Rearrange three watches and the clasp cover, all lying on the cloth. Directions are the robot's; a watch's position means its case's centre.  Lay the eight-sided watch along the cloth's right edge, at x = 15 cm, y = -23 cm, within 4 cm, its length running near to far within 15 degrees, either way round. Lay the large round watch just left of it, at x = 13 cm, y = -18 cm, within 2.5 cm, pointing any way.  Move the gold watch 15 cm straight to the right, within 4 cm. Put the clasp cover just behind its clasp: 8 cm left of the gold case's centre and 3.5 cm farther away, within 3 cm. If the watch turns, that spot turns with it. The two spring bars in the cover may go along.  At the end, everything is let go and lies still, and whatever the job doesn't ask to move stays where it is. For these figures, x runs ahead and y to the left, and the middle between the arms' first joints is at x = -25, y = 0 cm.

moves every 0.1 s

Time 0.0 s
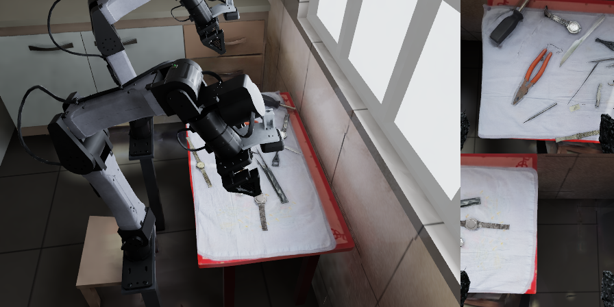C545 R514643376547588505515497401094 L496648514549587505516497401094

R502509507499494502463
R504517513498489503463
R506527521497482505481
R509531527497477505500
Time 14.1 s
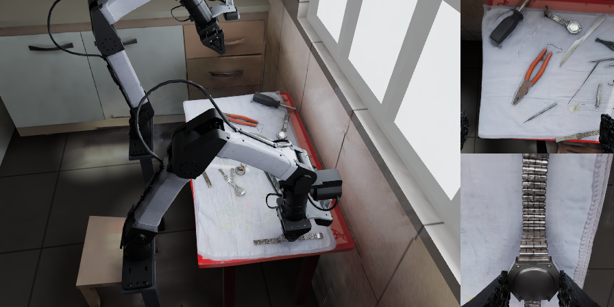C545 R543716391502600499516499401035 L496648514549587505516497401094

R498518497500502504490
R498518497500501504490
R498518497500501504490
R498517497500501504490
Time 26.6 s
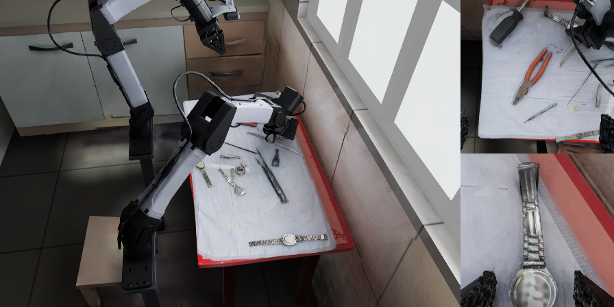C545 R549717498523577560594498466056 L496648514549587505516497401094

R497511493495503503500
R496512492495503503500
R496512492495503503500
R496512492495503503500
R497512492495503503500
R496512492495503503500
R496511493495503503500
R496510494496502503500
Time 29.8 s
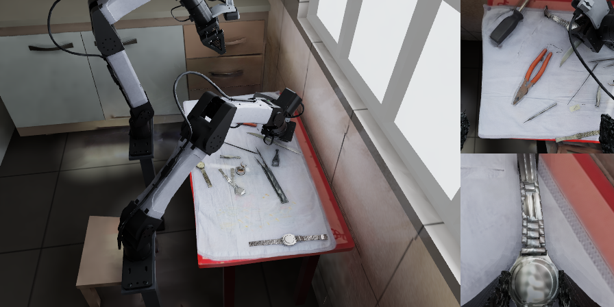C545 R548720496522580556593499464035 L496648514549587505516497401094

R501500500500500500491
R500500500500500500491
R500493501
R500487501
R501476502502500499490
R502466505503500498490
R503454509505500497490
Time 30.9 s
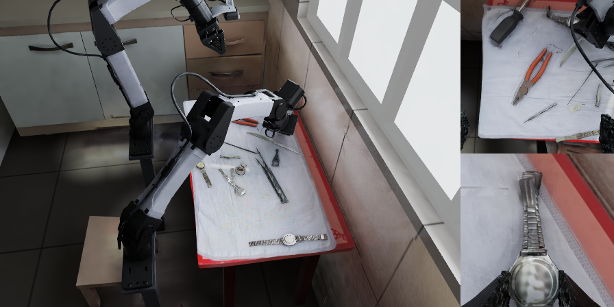C545 R548713497522581555593500463035 L496648514549587505516497401094

R501428505510500495490
R501419504512500493490
R501427506511499494490
R500425504512499494490
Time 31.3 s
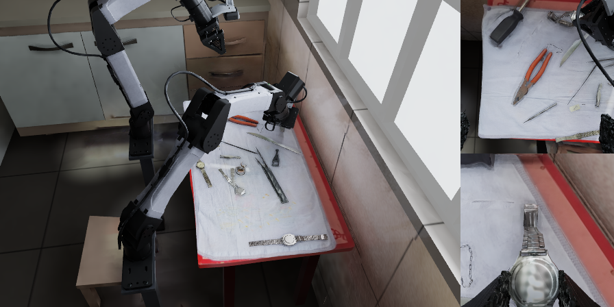C545 R548705497523579557593500463035 L496648514549587505516497401094

R499423503512498494490
R498426502512499494490
R499428502512499494490
R501435502511499494490
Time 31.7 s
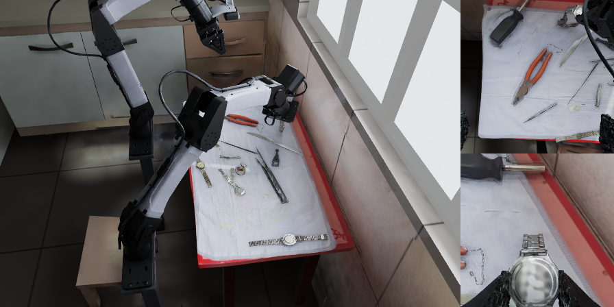C545 R548699497523577559593500463035 L496648514549587505516497401094

R501443502510499494490
R501448502509499495490
R502449502509499495490
R502449502509499495490
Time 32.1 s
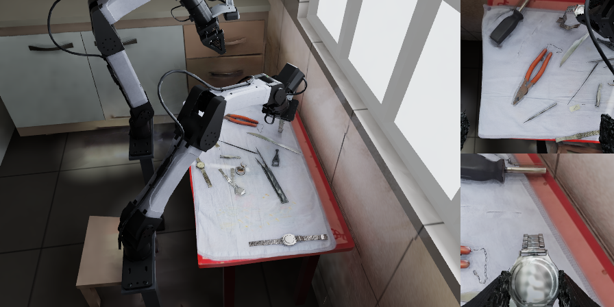C545 R547697497523577559593500463035 L496648514549587505516497401094

R503448503510499494490
R503452502509499494490
R502459502508500495490
R502473502505500496490
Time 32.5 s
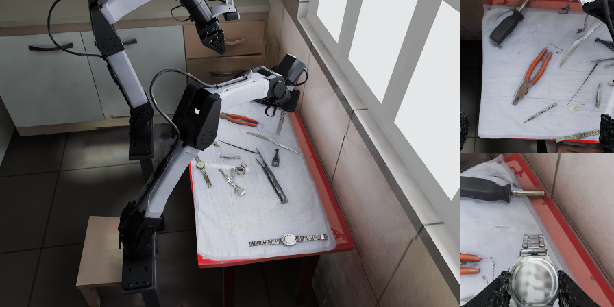C545 R547686497525572564593499464035 L496648514549587505516497401094

R502490503503500498490
R502502503
R501508502
R502508502
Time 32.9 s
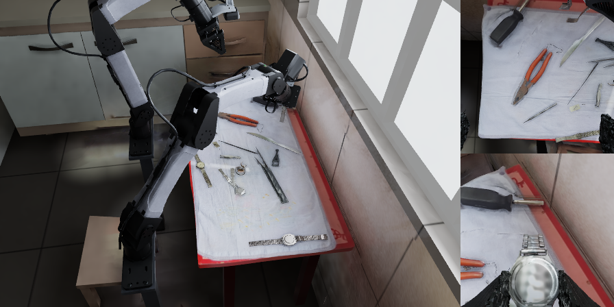C545 R548683497526570566593499464035 L496648514549587505516497401094

R502508501
R501508501
R500509500
R500510499
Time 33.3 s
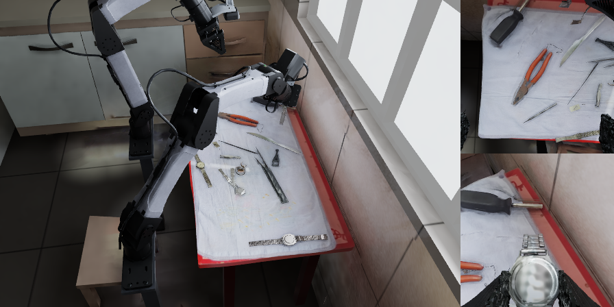C545 R548682498527569567593498464035 L496648514549587505516497401094

R499510499
R499510499
R499508499
R500506499
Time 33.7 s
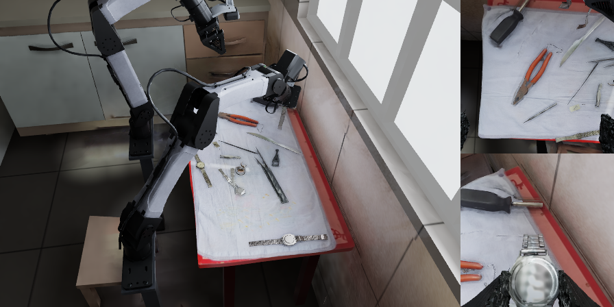C545 R548683497527570566593498464035 L496648514549587505516497401094

R500506499
R500506500
R500506500
R500506499
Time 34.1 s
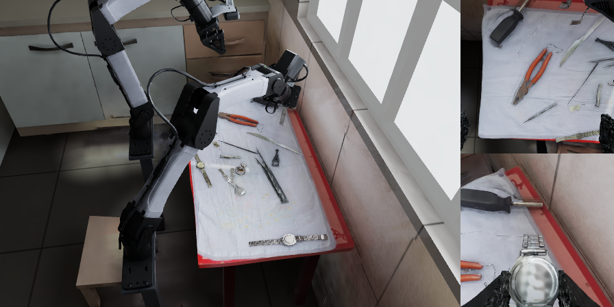C545 R548683497527570566593498464035 L496648514549587505516497401094

R500505500
R500505500
R500505500
R500504500
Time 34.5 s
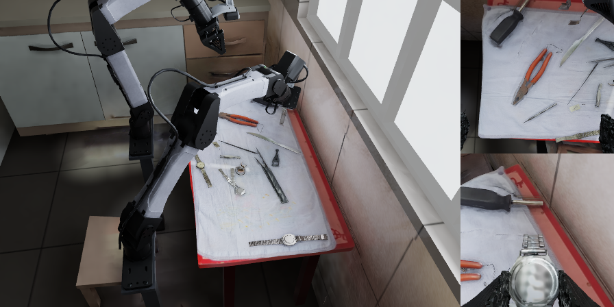C545 R548684497526570566593499464035 L496648514549587505516497401094

hold
hold
hold
hold
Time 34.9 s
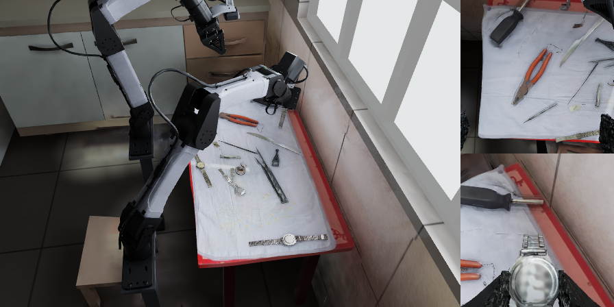C545 R548685497526570566593499464035 L496648514549587505516497401094

hold
hold
hold
hold
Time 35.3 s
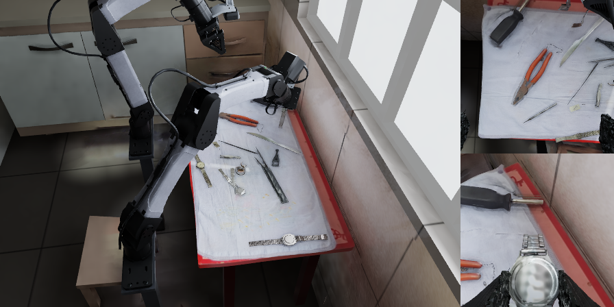C545 R548685497526570566593499464035 L496648514549587505516497401094

hold
hold
hold
hold
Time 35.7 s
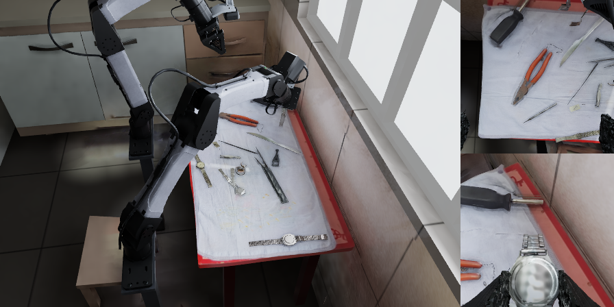C545 R548685497526570566593499464035 L496648514549587505516497401094

hold
hold
hold
hold
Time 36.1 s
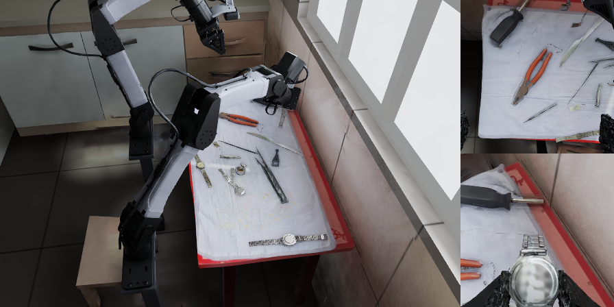C545 R548685497526571566593499464035 L496648514549587505516497401094

hold
R500498500
hold
R500498500
R500498500
hold
R502497490
R504495480499501500490
R506495466
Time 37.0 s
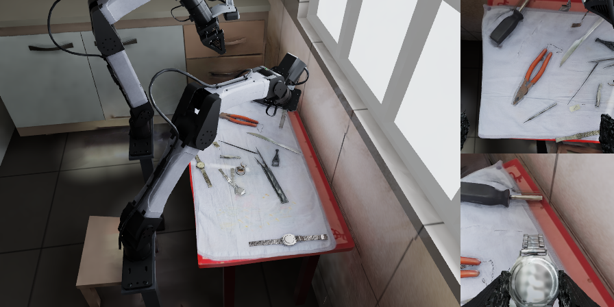C545 R548686497526571565593499464035 L496648514549587505516497401094

R507490455499502500490
R505480460
R504469463502500496490
R501468464503498496490
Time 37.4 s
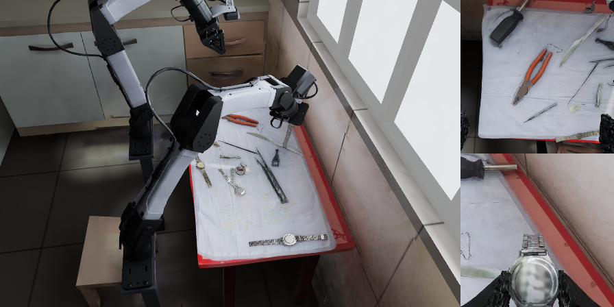C545 R553689482528575560591500458035 L496648514549587505516497401094

R498474462502497497490
R499481457500498499490
R499487454499498499490
R497490454499498500490
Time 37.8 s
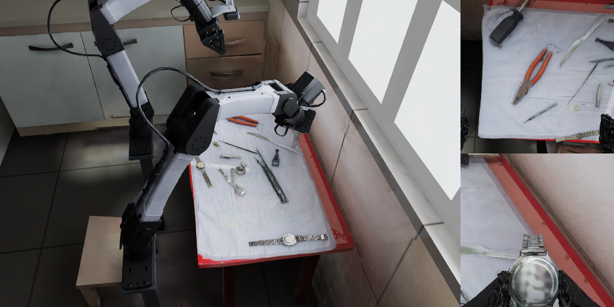C545 R556687468529576557589499455035 L496648514549587505516497401094

R494493454499499501490
R494493456499499501490
R493493458499499500490
R492496458499500500490
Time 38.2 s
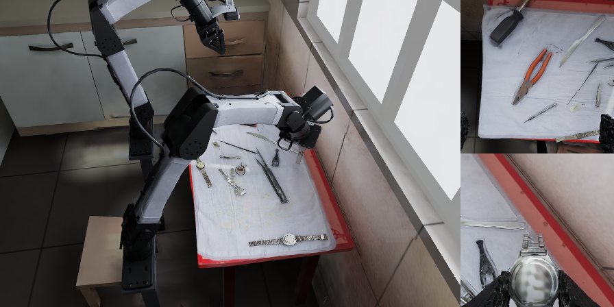C545 R558690454530579553588499452035 L496648514549587505516497401094

R491499458500501500490
R492498462500501500490
R494499464501502498490
R495500464502503497490
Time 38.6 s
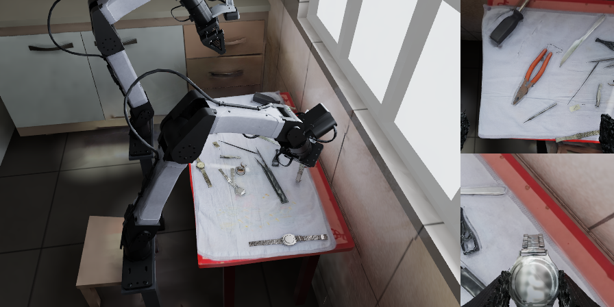C545 R557694442530582549585501447035 L496648514549587505516497401094

R494498470503503496490
R497498470504505495490
R497499470504507493490
R497496477504505493490
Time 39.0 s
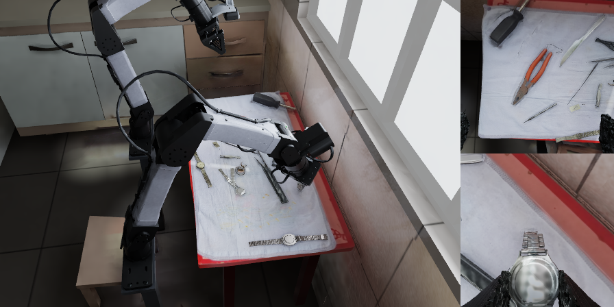C545 R555700430532583546581502441035 L496648514549587505516497401094

R497499475504508494490
R498501473504511493490
R496499478503509494490
R495501475502512494490
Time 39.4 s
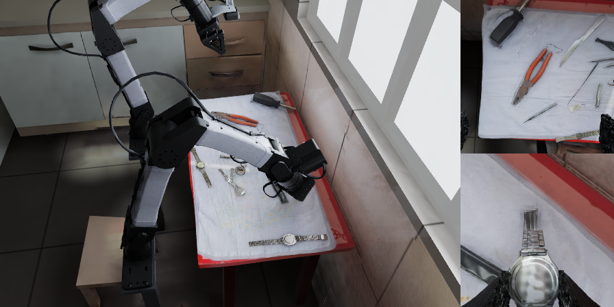C545 R552705422535583544575503434035 L496648514549587505516497401094

R495503474502514493490
R488509471501516493490
R486512470501518494490
R487510474501517493490
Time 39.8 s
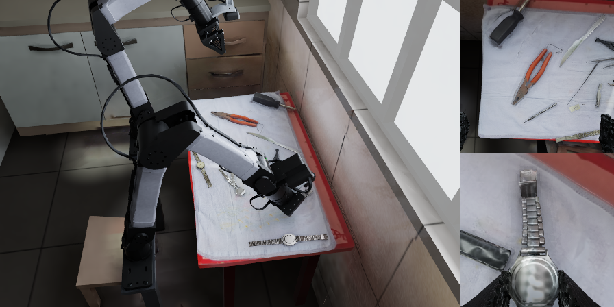C545 R545713414541583537565502424035 L496648514549587505516497401094

R489506477501516492490
R496498483501512492490
R496496485501511492490
R496496487501510492490
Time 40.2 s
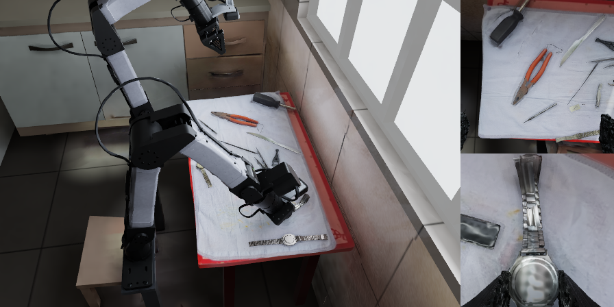C545 R541717410546582533557502418035 L496648514549587505516497401094

R492498487500509493490
R492499488500507494490
R495498490500506494490
R496497491501505494490
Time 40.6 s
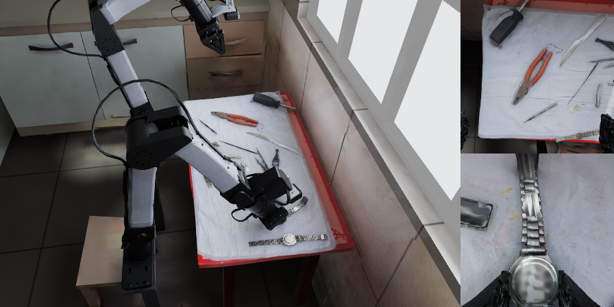C545 R538720408548582531552501415035 L496648514549587505516497401094

R496496491501505495490
R496497492500505495490
R495499492500505496490
R496499492500504496490
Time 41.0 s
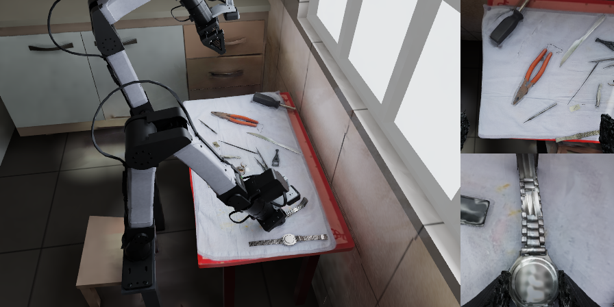C545 R538720407551581531551501414035 L496648514549587505516497401094

R496500492499503497490
R495501492499503498490
R495500493499503498490
R495500493499503498490
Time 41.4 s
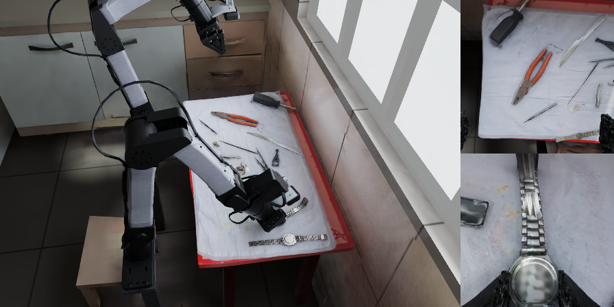C545 R538720407552580531550501413035 L496648514549587505516497401094

R495500493499503498490
R495500493499502499490
R495500493
R496500495
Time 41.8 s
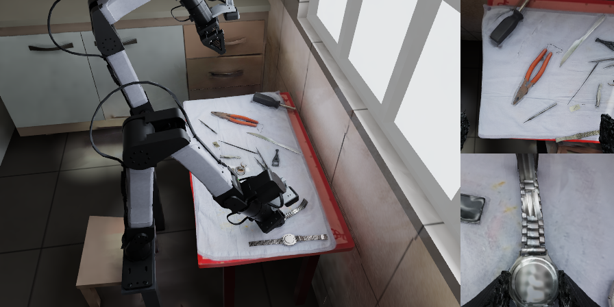C545 R537720406553579530549500413035 L496648514549587505516497401094

R497500497
R498500499
hold
hold
hold
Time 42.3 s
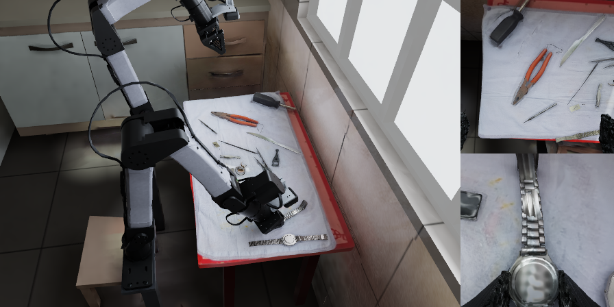C545 R537720405554579529548499412035 L496648514549587505516497401094

R499500500500500500514
R499500501500500500511
R499500501500500500508
hold
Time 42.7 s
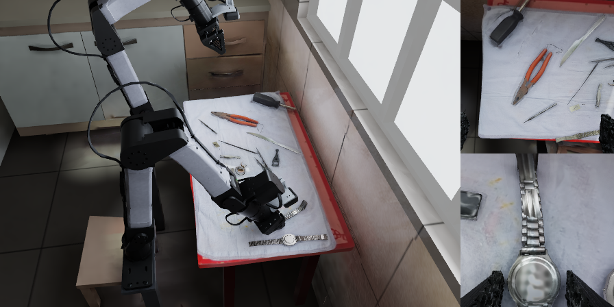C545 R537720405554579529548499412046 L496648514549587505516497401094

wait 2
R498489502500499501506
R497478504499498501506
R491473511498493502500
R487472519497488503500
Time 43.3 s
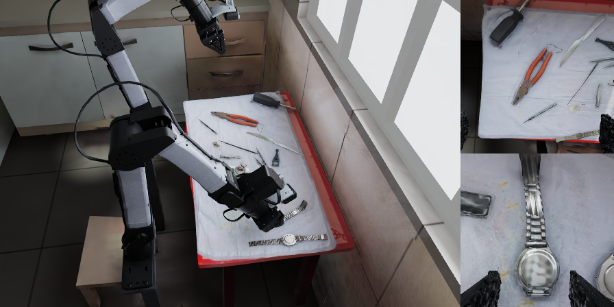C545 R535716405553580528548499412050 L496648514549587505516497401094

R480482528495482505500
R471492535493476508500
R467498537492474508500
R466498537491473508500
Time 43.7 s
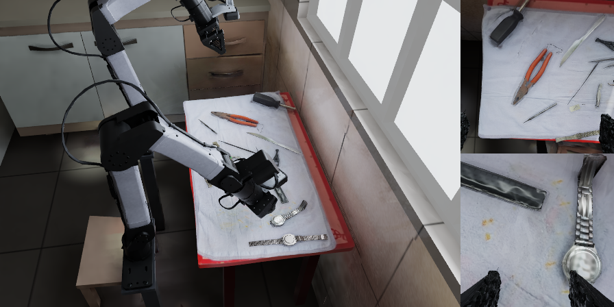C545 R527712414542585532564497423050 L496648514549587505516497401094

R466495537491472506500
R467493537492472505500
R467493536491472504500
R467493535491473504500
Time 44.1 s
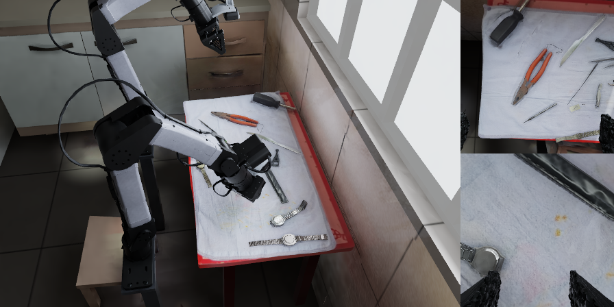C545 R517711425529589534582496443050 L496648514549587505516497401094

R467494535490473504500
R467495534489473503500
R467498532488473503500
R466502530487474503500
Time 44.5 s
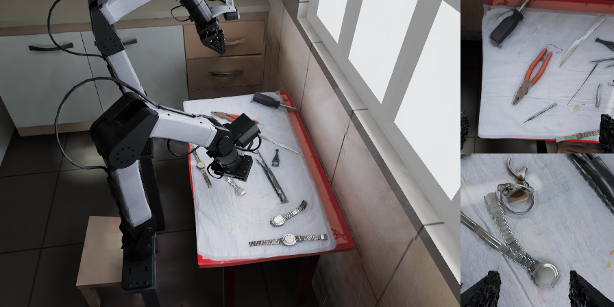C545 R509708436521592535593493464051 L496648514549587505516497401094

R466506528486474504500
R465507527485474503500
R466506527485474502500
R466505527485474501500
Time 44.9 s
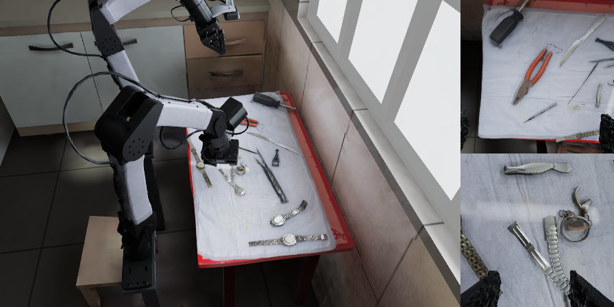C545 R499707447512595529599490489051 L496648514549587505516497401094

R468505526486475500500
R471506522486477500500
R476506516488481500500
R480507511489484500500
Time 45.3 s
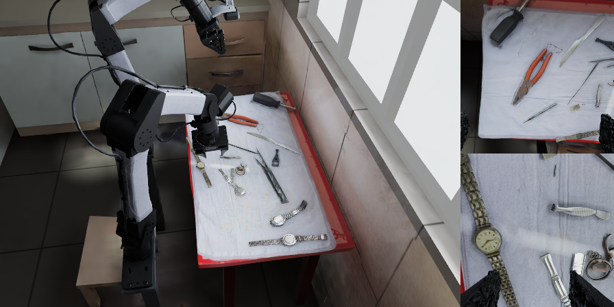C545 R491706457509597523598487514051 L496648514549587505516497401094

R483507508490486500500
R484507508490487500500
R486507508491488501500
R488507507492490501500
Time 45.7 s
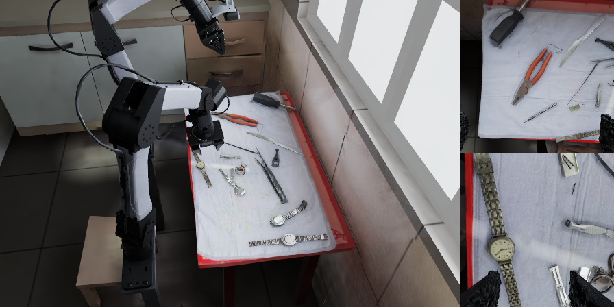C545 R487706461509598520596486524051 L496648514549587505516497401094

R490508504492492501500
R490508503492492501500
R489508504493491501500
R488508505493491501500
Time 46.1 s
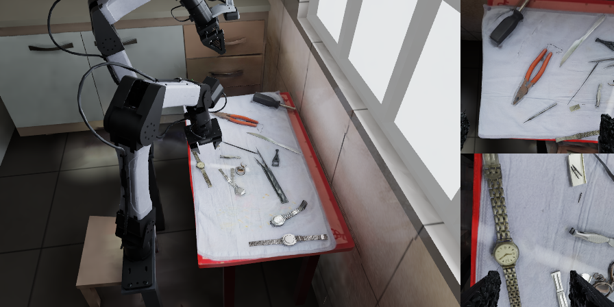C545 R485706462509598518595486529051 L496648514549587505516497401094

R490508504493492501500
R492508503494494501500
R494508500494495501500
R495508499494496502500
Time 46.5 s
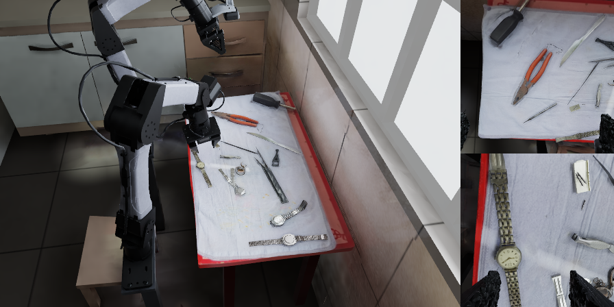C545 R484706464509598517594486531051 L496648514549587505516497401094

R495508499494496502500
R495508500494496502500
R495507499495497502500
R496504498497498501500
